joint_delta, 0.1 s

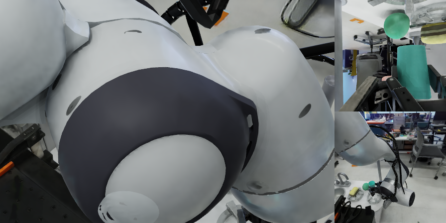R joints -27 76 -14 -82 87 99 -158, 572 -171 146, 47 79 -40, -86 51 0, 44. Camera 135 -335 878, 50 44 -75, 66 -75 0

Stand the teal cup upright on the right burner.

R494567503574508505511460
